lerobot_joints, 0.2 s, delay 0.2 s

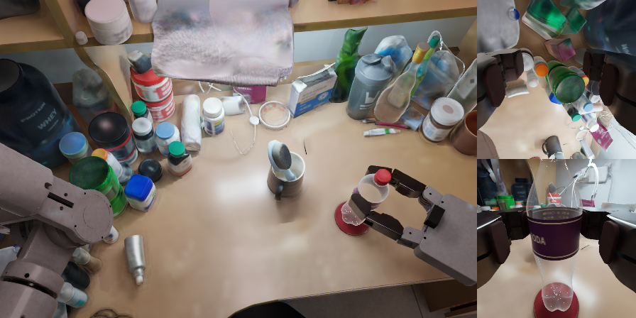R joints -24 58 67 96 -82 -126 -20, 388 -282 178, 69 72 -6, 72 -69 -3, 64. L joints 12 108 63 101 -121 143 -40, 441 436 249, 28 0 -96, 96 -2 28, 102. Camera 71 50 991, 46 -7 -88, -15 -99 0
{"right_j1.pos": -23.7, "right_j2.pos": 58.3, "right_j3.pos": 67.3, "right_j4.pos": 96.2, "right_j5.pos": -81.7, "right_j6.pos": -126.0, "right_j7.pos": -20.1, "right_grip.pos": 63, "left_j1.pos": 11.8, "left_j2.pos": 107.7, "left_j3.pos": 63.4, "left_j4.pos": 100.9, "left_j5.pos": -120.9, "left_j6.pos": 142.8, "left_j7.pos": -39.6, "left_grip.pos": 100}

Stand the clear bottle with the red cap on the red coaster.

{"right_j1.pos": -24.0, "right_j2.pos": 58.2, "right_j3.pos": 67.5, "right_j4.pos": 95.8, "right_j5.pos": -81.6, "right_j6.pos": -125.7, "right_j7.pos": -20.2, "right_grip.pos": 62, "left_j1.pos": 11.8, "left_j2.pos": 107.7, "left_j3.pos": 63.4, "left_j4.pos": 100.9, "left_j5.pos": -120.9, "left_j6.pos": 142.8, "left_j7.pos": -39.6, "left_grip.pos": 100}
